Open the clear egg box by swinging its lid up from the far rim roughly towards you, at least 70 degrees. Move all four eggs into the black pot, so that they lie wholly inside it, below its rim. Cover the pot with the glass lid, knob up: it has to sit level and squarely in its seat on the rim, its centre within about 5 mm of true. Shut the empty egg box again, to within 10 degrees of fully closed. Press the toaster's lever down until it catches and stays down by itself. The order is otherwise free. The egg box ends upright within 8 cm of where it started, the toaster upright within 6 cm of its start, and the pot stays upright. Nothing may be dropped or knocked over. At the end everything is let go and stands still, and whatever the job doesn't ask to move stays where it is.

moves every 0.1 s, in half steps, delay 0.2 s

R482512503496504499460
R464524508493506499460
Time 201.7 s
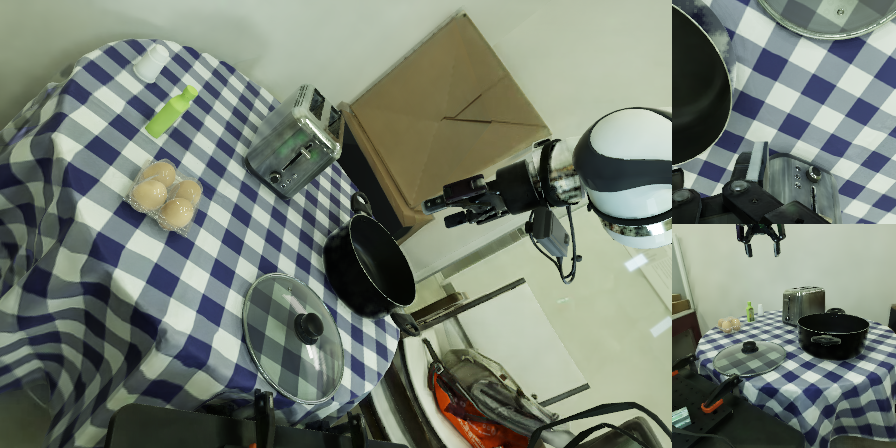C527 R611554379487598518410496457088e633453255

R425550516486512495460
R391570527478518494460
R364586540474522493460
R350598549470526492460
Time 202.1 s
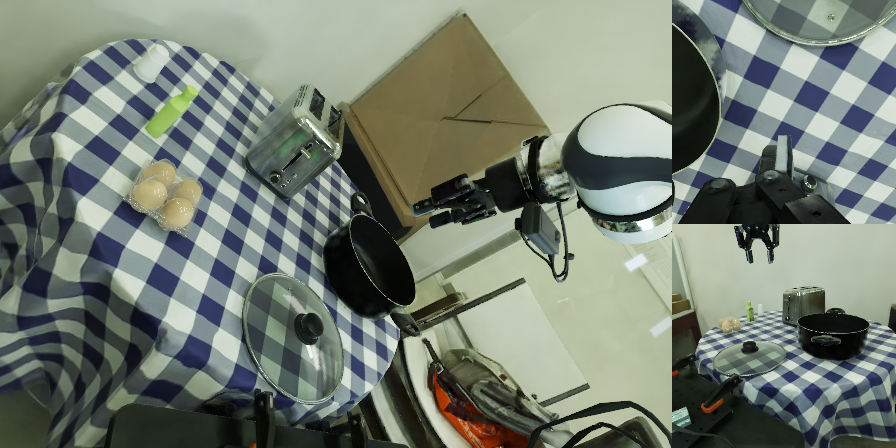C527 R605559378489599513408495461058e630452261

R344604557468528491460
R342606558467528492461
R342606558467530492470
R342606556464530492479
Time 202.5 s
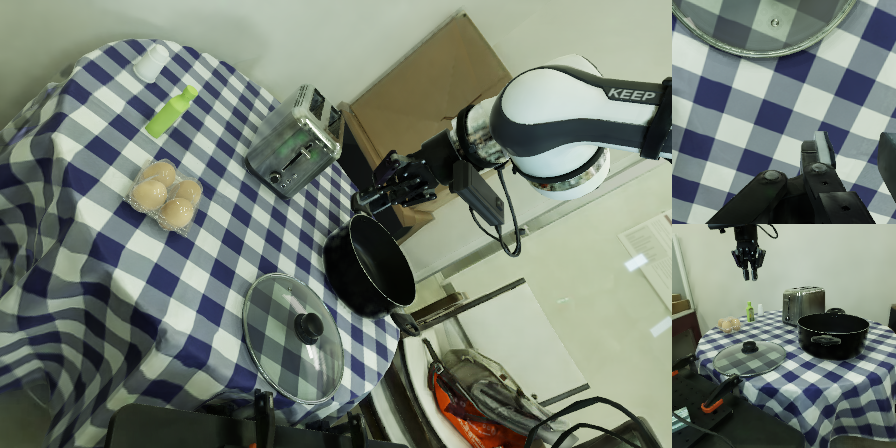C527 R580574383495600499404495473017e620454284

R342604553464530492488
R339602553464530492500
R342600553464528492500
R343598551465528491500
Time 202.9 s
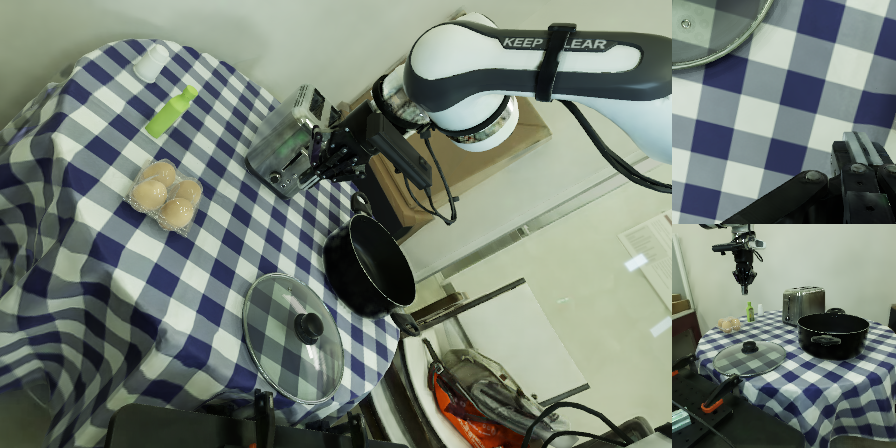C527 R561588387498599486401496485000e609461304

R363586547470526492500
R378574545474524493500
R407554536478518494500
R430534532481514497500
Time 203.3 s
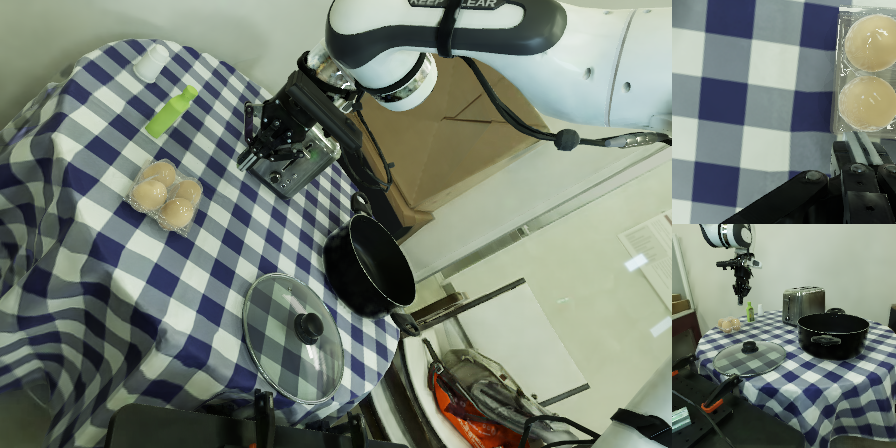C527 R542601391500596473400499497000e597474320

R453514523487510499500
R471500517492508501500
R481492510494506500500
R486490504494506500500
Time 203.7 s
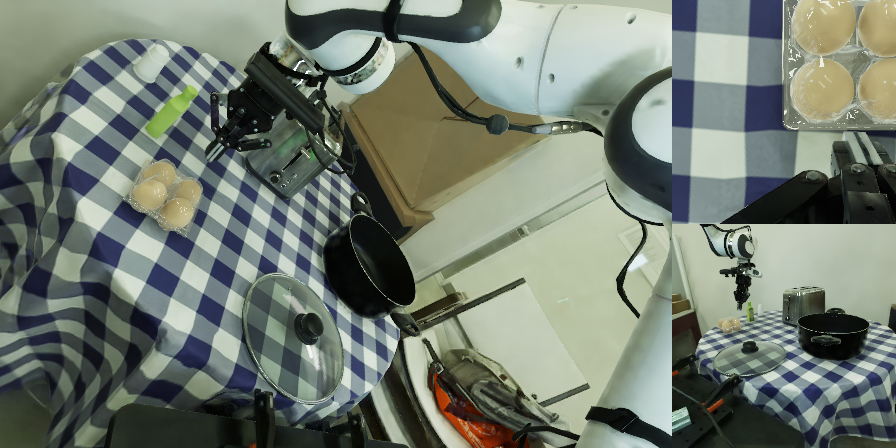C527 R534607395500595468400500501000e592484328

R489490501494506500500
R490492499494504500500
R492494501
R494498500
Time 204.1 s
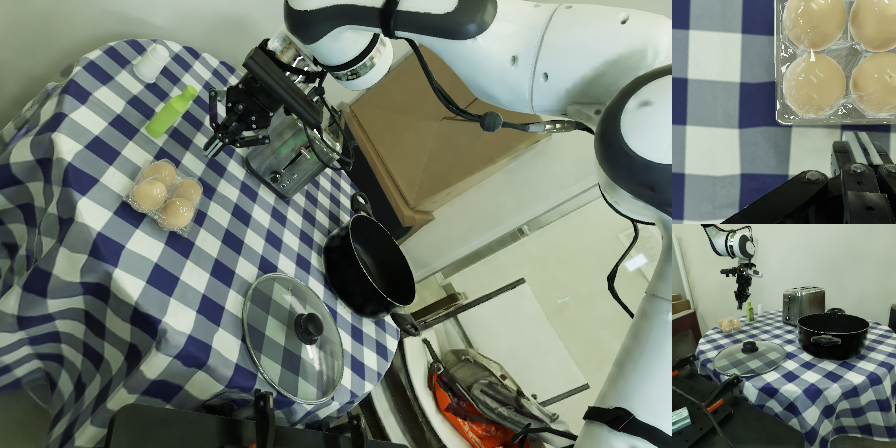C527 R534606395499594466400500502000e592485328

hold
hold
hold
hold
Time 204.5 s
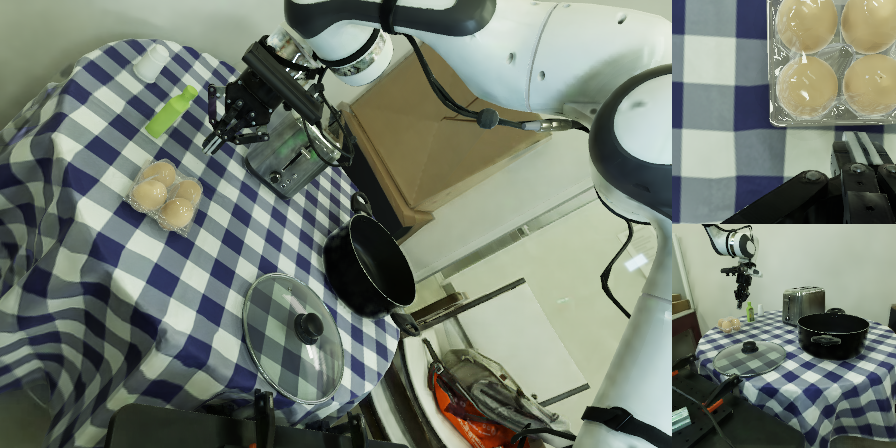C527 R533606395499594466400500503000e591486329

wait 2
R499520510
R494542519500496500500
R492568527500494500500
R489588533501492498500
R491592529503492500500
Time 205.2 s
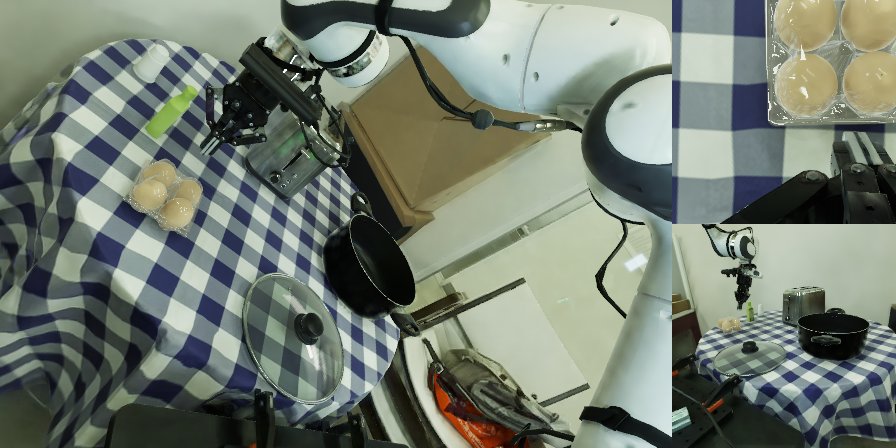C527 R532609396499594465400500503000e590489330

R493588526504490501500
R496578520504490501500
R498566514507490501500
R499540502507490501500
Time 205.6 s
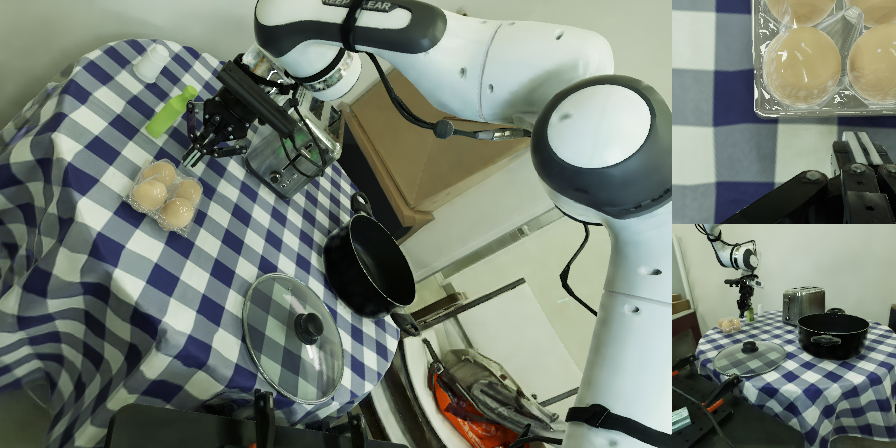C527 R531621397499593463400501503000e588497334

R498516490507490501500
R500494482507490501500
R502482473507492501500
R509472468508492499500
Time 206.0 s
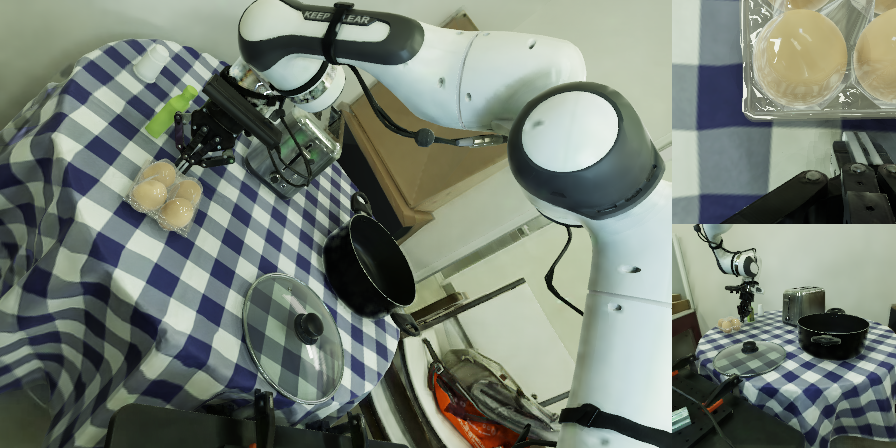C527 R530626396499593463400500503000e587500335

R513462464508492499500
R514450459507494498500
R515440455506494500500
R515428447506496500500
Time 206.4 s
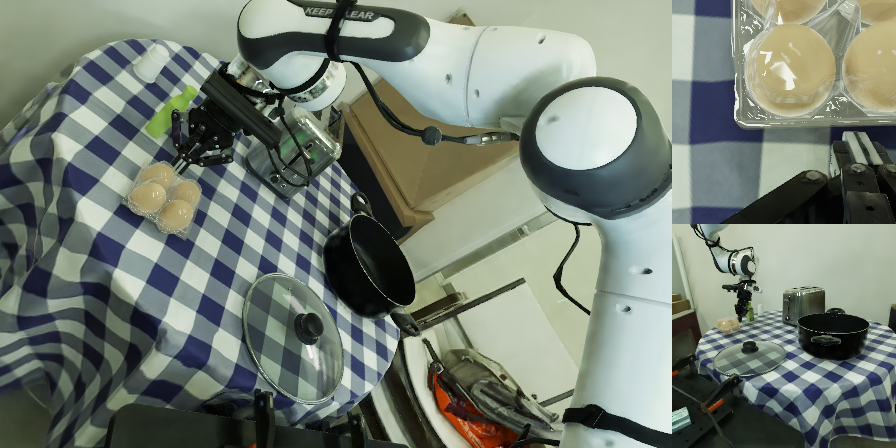C527 R529622392499593463400500501000e588495333

R517420438506496500500
R519412421506498500500
R518408407
R520418392
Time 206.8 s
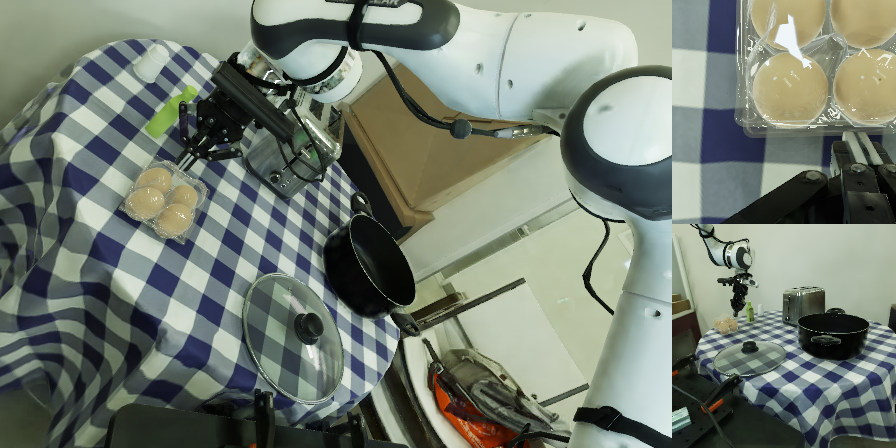C527 R529612386499593464400499499000e590486328

R521428385505500497500
R521448388507500498500
R521464394507500498500
R522480408507500501500
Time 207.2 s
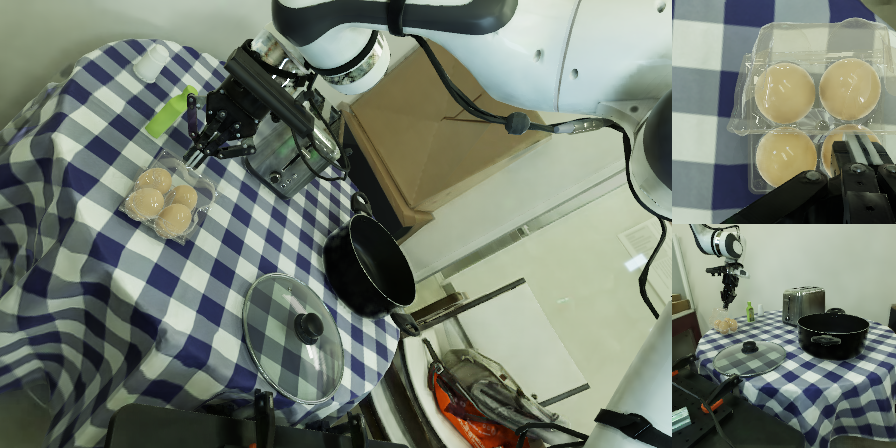C527 R528603373501593463400500499000e592476320

R523488419507500501500
R522492445507502501500
R522494466507502501500
R518494510511516499500
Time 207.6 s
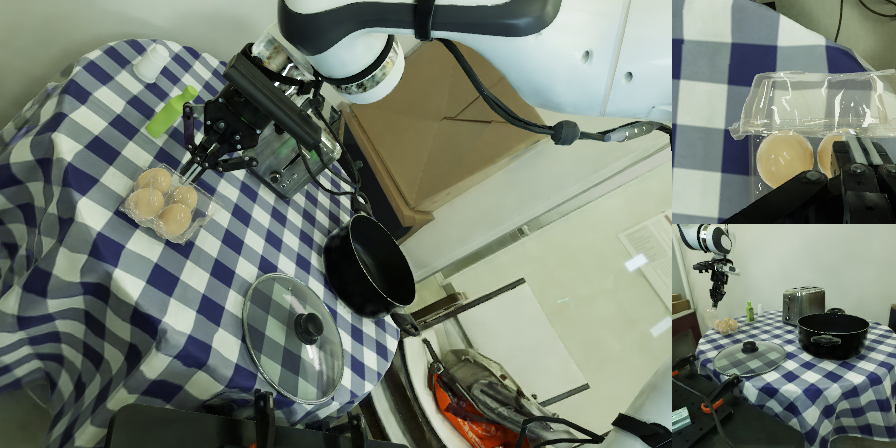C527 R529601363501593463400500498000e594471314

R514496547513530498500
R523504571517548496540
R529512582521562494540
R538526578522572493540
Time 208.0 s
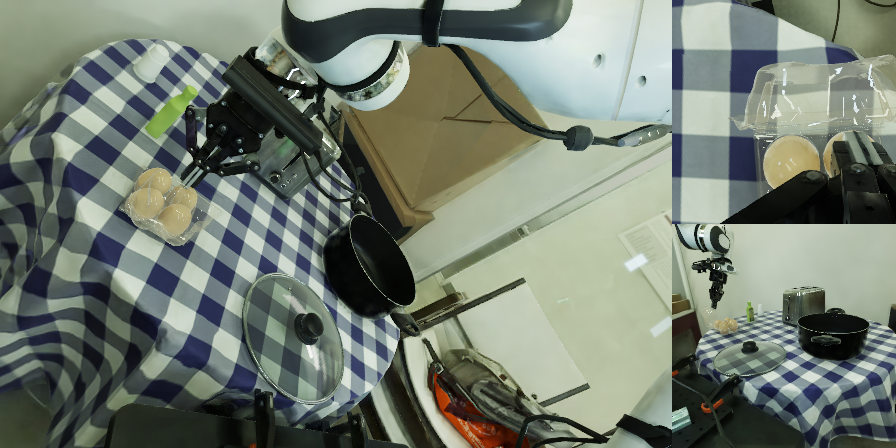C527 R530601367498594467401502510004e595470313

R544538568524578491540
R547554549524578491539
R545562537524578491531
R531566516519560493523
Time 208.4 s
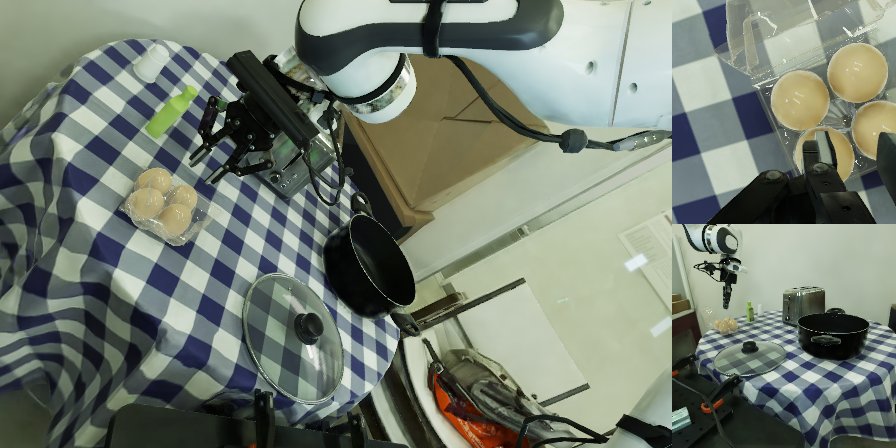C527 R536606380491598480414503551042e595470314

R519568503515544495514
R511548496511524496505
R508528497508514497500
R511512499507506498500
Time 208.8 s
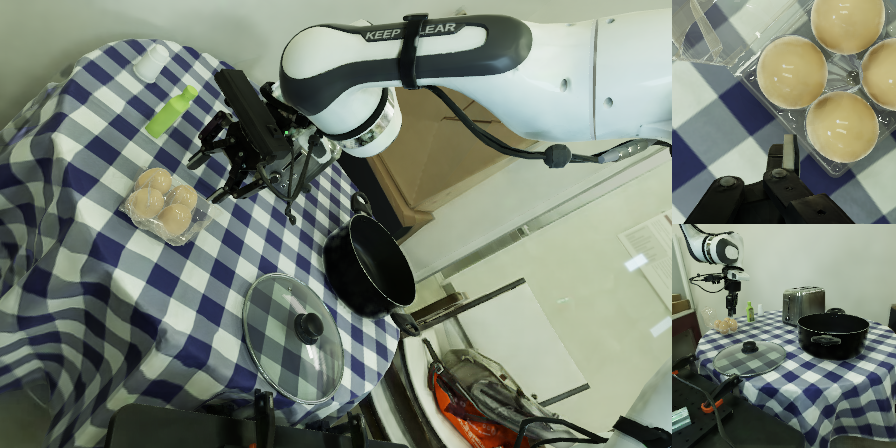C527 R538614381490599487427502568061e593472315

R511500502507502498500
R511498502506502500500
R510498501506500500500
R510498498
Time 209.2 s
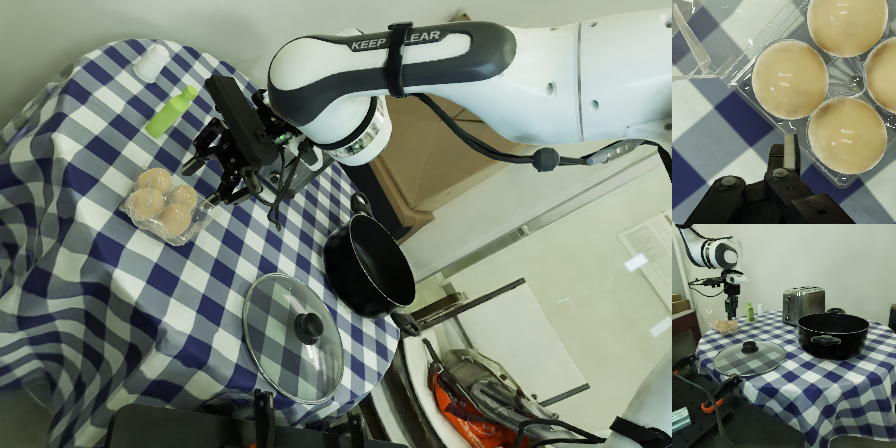C527 R538616382490599488428502570060e592473316

R508498494
R505496494
R504494495
R503492497
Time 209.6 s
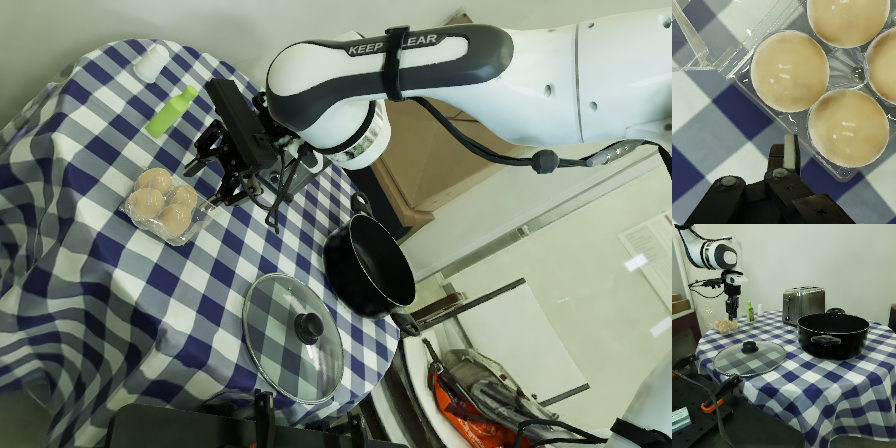C527 R539616382491599490429501570060e591473315

R501492498
R501496498
hold
hold
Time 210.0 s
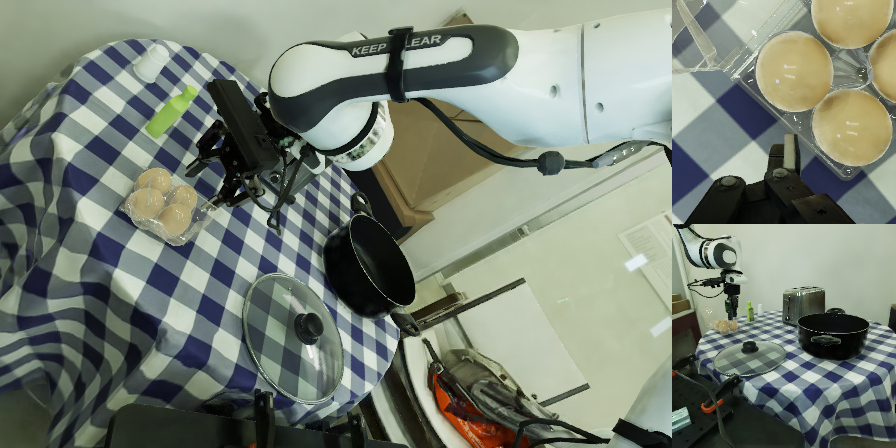C527 R539615381490599490429500570060e592472314

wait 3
R496512507500494500500
R491520513500490500500
R491528513500492500500
R489536512500494500500
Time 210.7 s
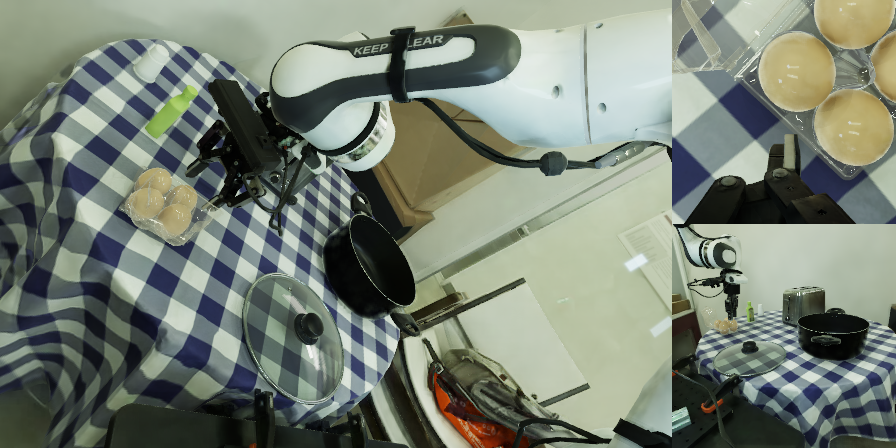C527 R539615381491599490427500569060e592472315

R488542514
R485544514
R485540514
R482534514
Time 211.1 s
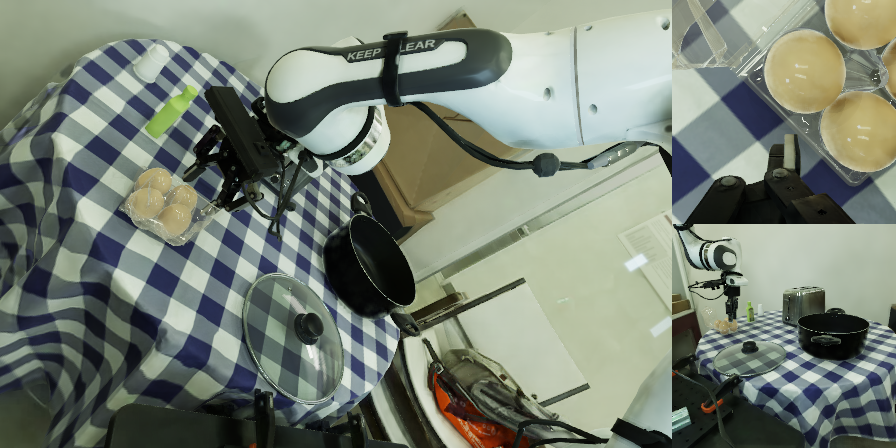C527 R540619381491599490426501568060e591473316

R485528511
R484522512
R482516514
R482514514
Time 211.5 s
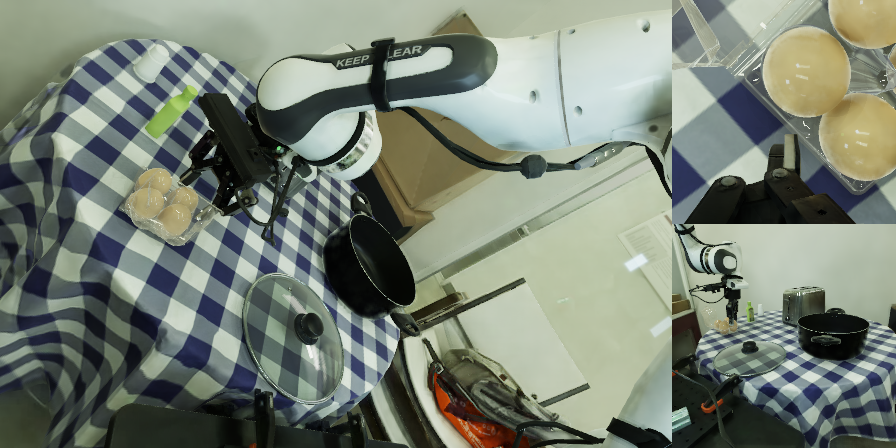C527 R540621381492599489426501567060e590475317

R484512512500498503470
R485510511500500503470
R491508508500500500474
R498504506500500500483
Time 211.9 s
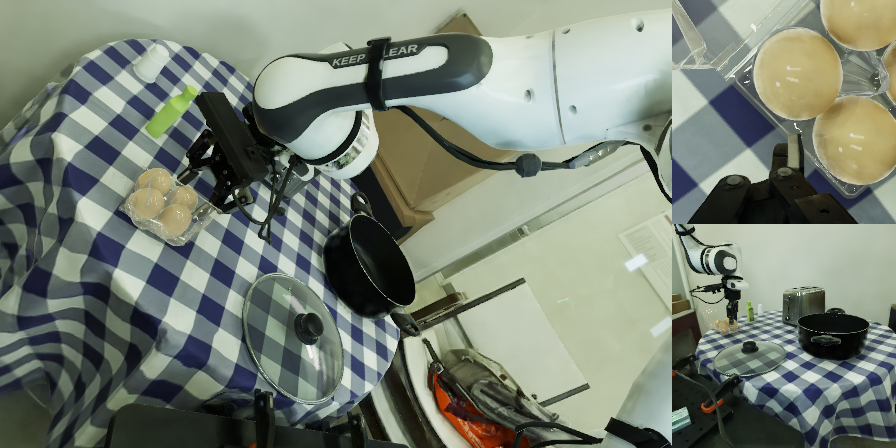C527 R538622382491599490426500567048e589475317

R500500503500500500488
R502498501498500499488
R502484501498500499488
R502470501
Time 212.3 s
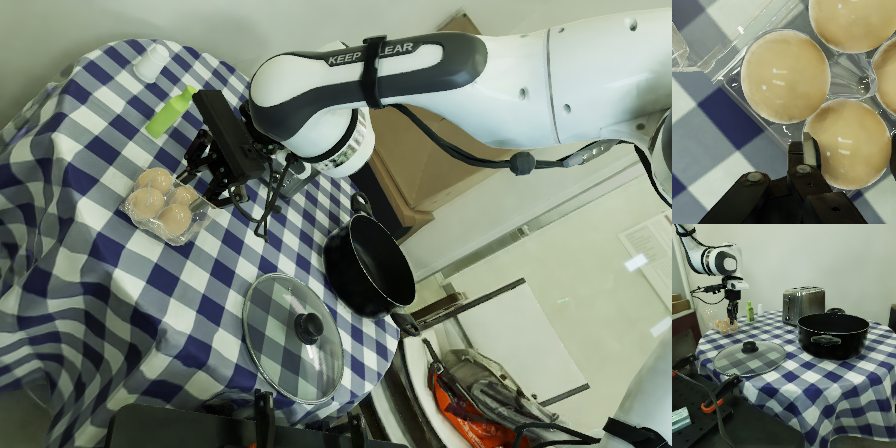C527 R537622382491599490426500567043e589476318

R506446502
R511424499
R526408501
R537402503
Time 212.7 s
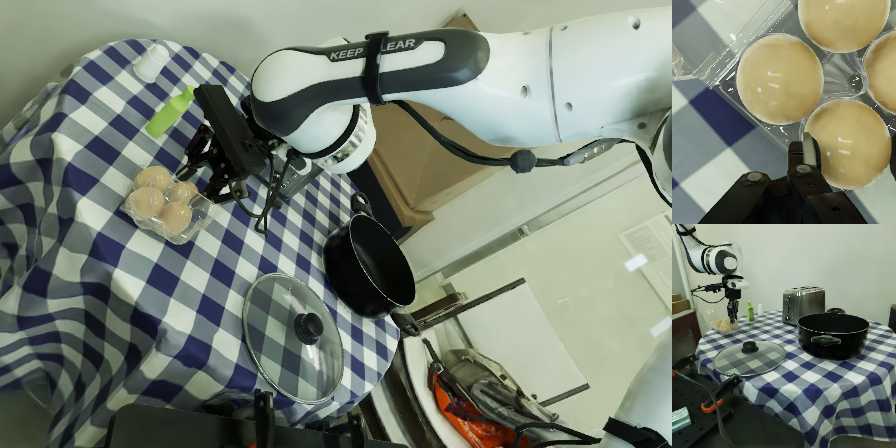C527 R536619384490599491426499567043e590475317

R582414513
R622428519501500493490
R668442527502498491490
R699448528504498490490
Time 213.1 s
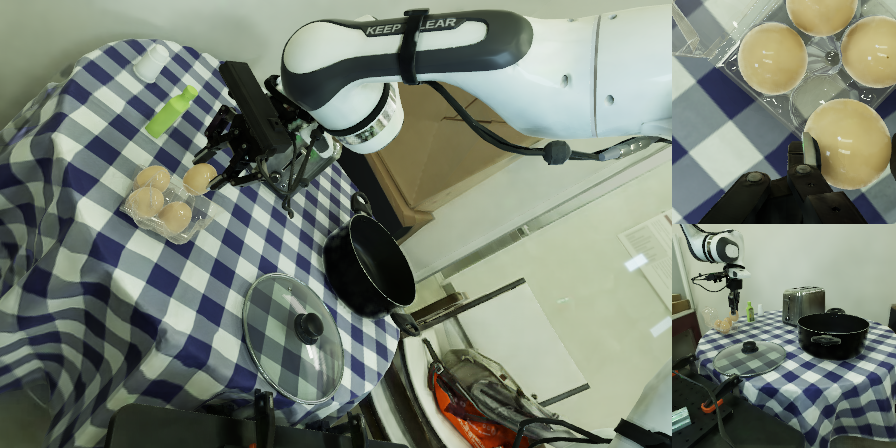C527 R540608388489599491426498568043e595470314

R713448527502498489490
R713444524501498490490
R708444523501498490490
R701444522502496491490
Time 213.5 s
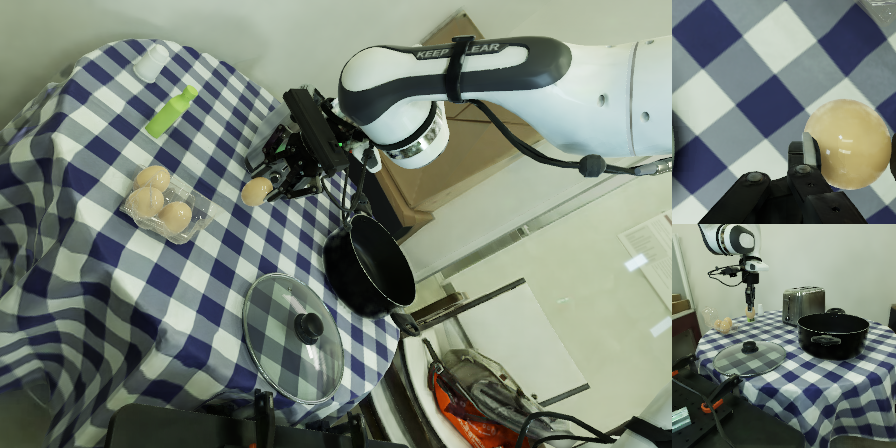C527 R572602398492599494427498568043e605465312

R698446522502496491490
R697446521501496490490
R696448523501496490490
R696448525501496490490
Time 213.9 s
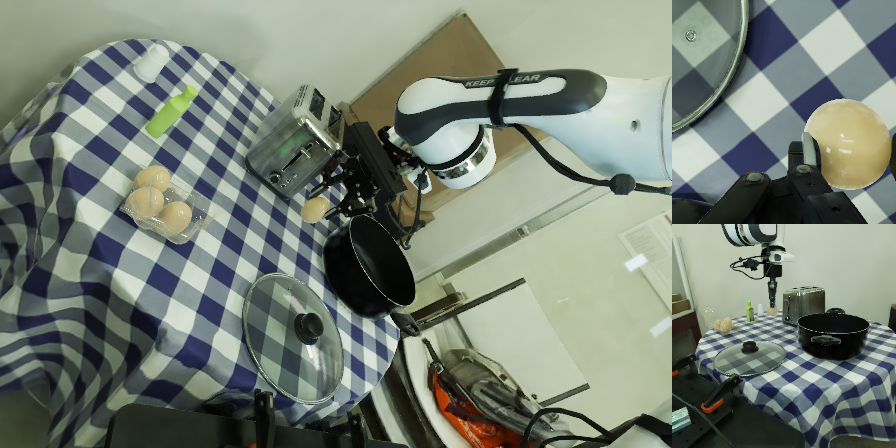C527 R597596405494600497427498568043e612463311

R693448531499498492490
R692448536499498492490
R675454534499498492490
R658464532499496492490
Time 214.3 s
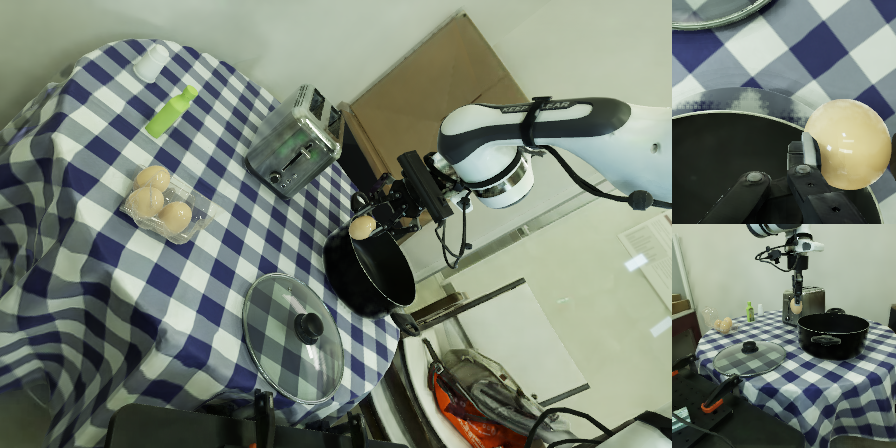C527 R625590412496600500427497568043e619462311

R622492525497496492490
R592518517495498493490
R557546510495498493490
R536562505494498495490
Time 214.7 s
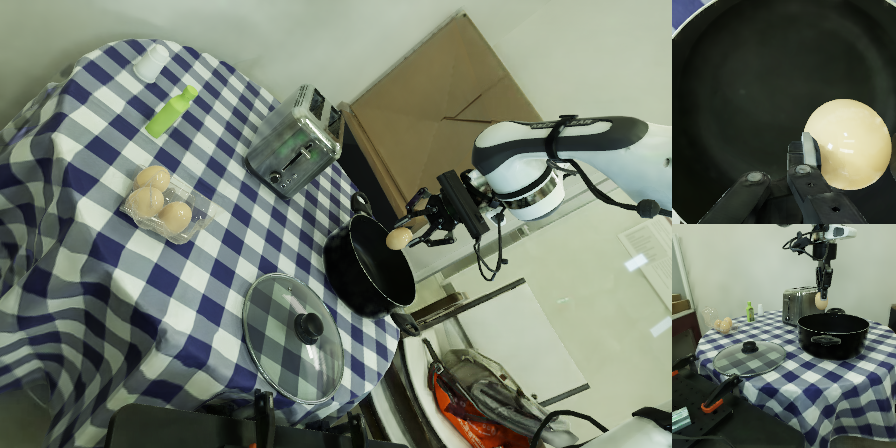C527 R647587417498600502426497567043e623464314

R520548504
R512530505
R509510505
R506498505
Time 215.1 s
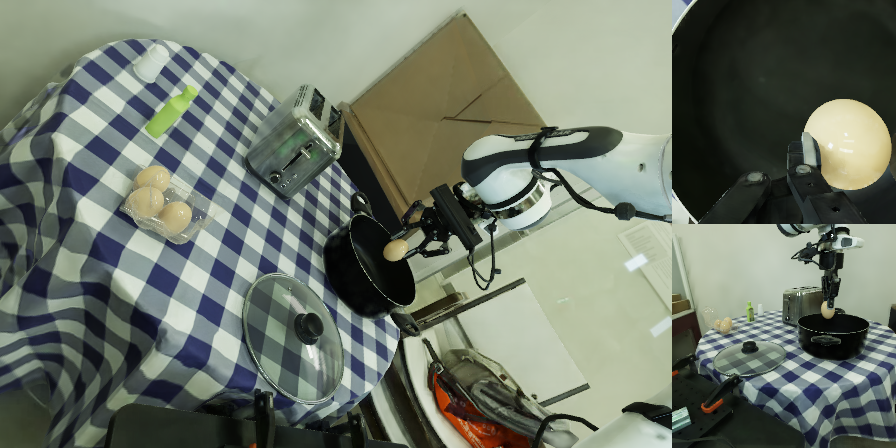C527 R649595417500600499426501567043e624467318

R506494502
R506496500
R503498497
R500500494
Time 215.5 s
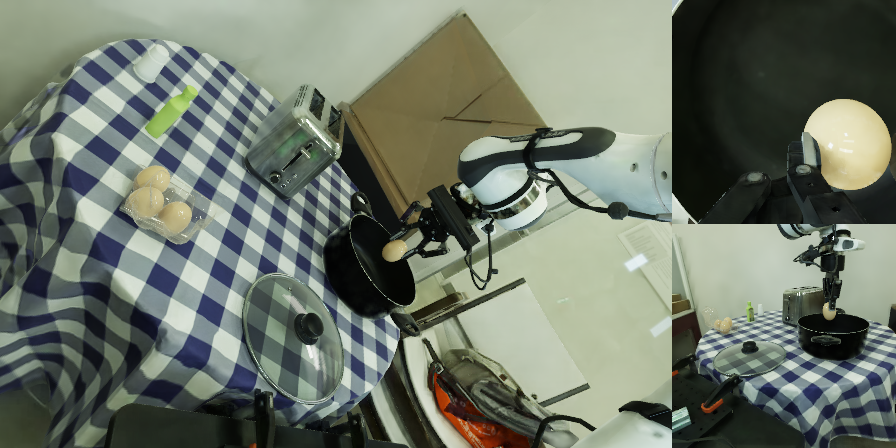C527 R650594418501600500426500567043e624467319

R497500495
R495500496
R497500495
R498500496
R500498494
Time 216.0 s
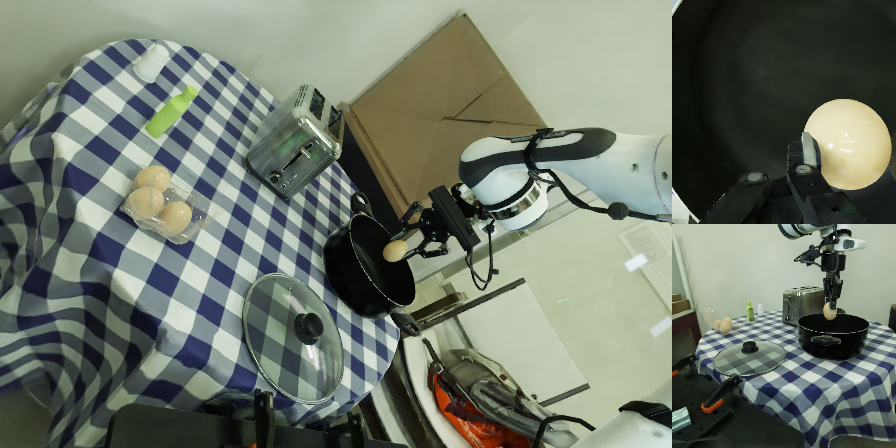C527 R650594418500600500426500567043e624467319

R500498494
R500498494
R498498496
R498498496
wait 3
R486518482
R475536468
R461564450
R454584441
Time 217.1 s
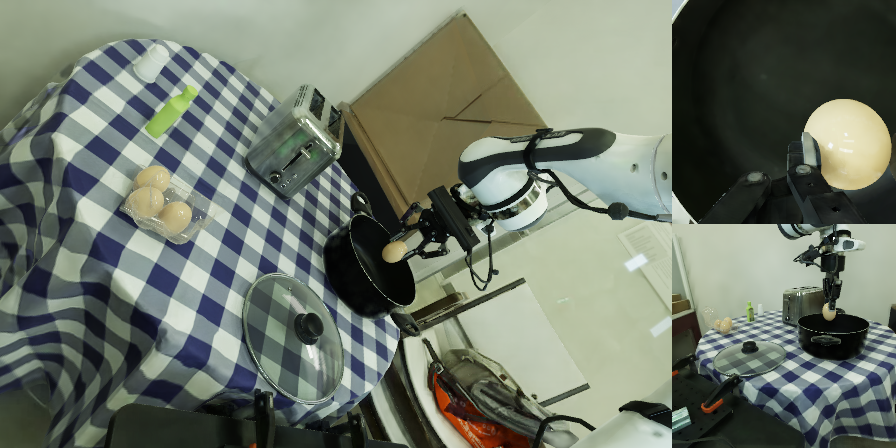C527 R649596416500600498425501567043e624467319

R460594452
R471600466504504498490
R486590488505504497490
R499582502505504497490
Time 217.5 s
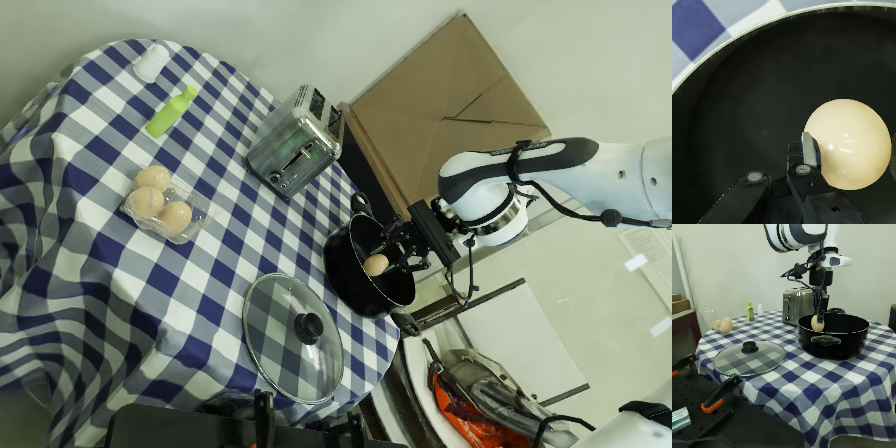C527 R643608407499600498425501566043e622468320

R505570510
R508558512
R509542514
R510528516
